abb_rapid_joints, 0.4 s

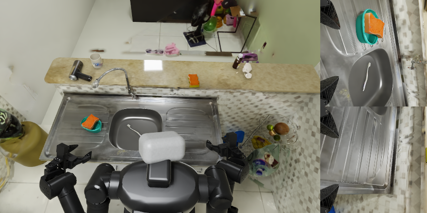R joints 20 -6 -28 -152 17 71 60, 368 -331 225, 76 24 -60, 26 -96 -5, 92. L joints 32 8 61 -139 1 44 -76, 272 450 240, 76 -30 -57, -37 -93 -1, 92. Camera -172 -10 1349, 57 2 -82, 4 -100 0
T_ROB_R: MoveAbsJ [19.8,-6.3,-27.8,-152.2,17.0,70.9,60.1], vmax, fine, tool0;
T_ROB_R: g_MoveTo 92.4;
T_ROB_L: MoveAbsJ [32.1,7.7,60.7,-139.1,1.2,43.9,-76.0], vmax, fine, tool0;
T_ROB_L: g_MoveTo 92.4;

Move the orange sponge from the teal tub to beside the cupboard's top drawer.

T_ROB_L: MoveAbsJ [26.3,22.4,54.0,-132.0,-1.3,52.1,-74.8], vmax, fine, tool0;
